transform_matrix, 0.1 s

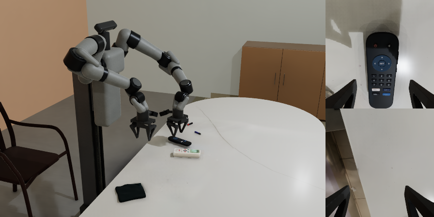R 302 -239 115, 0 0 -100, 99 -14 0, 64. L 399 -13 60, -1 0 -100, 32 95 0, 62. Camera 918 -1652 822, -32 88 -34, 94 34 0
right matrix: 0.145 0.989 0.003 0.302 0.989 -0.145 -0.005 -0.239 -0.004 0.004 -1.000 0.115; gripper: 0.064
left matrix: -0.947 0.320 -0.007 0.399 0.320 0.947 0.002 -0.013 0.007 -0.001 -1.000 0.060; gripper: 0.062

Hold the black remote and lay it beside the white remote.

right matrix: 0.145 0.989 0.003 0.302 0.989 -0.145 -0.005 -0.239 -0.004 0.003 -1.000 0.115; gripper: 0.066
left matrix: -0.945 0.328 -0.014 0.412 0.328 0.945 -0.001 -0.018 0.013 -0.005 -1.000 0.047
